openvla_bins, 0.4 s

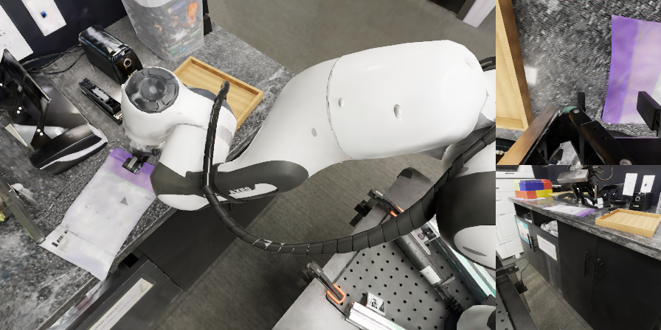R -233 -27 764, -31 23 93, -47 81 -35, 53. Camera 715, 0 -49 -87

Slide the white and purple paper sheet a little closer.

125 128 132 128 128 128 163
